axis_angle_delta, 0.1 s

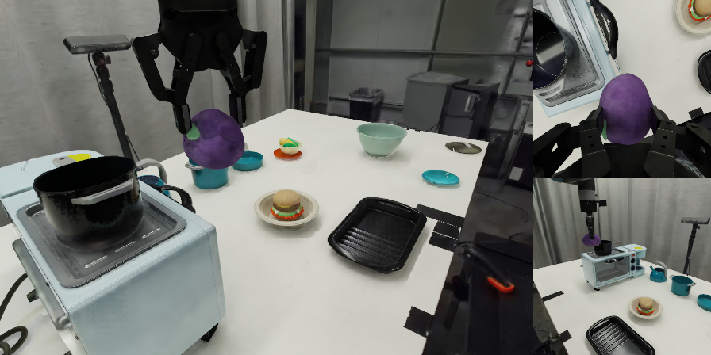R 525 243 343, 0 0 -100, -49 -87 0, 49. Camera 286 491 442, 49 -74 -46, -84 -55 -3

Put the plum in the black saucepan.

position: 9.1 6.0 2.5; rotation: -0.01 0.03 -1.00 0.3; gripper: 0.9
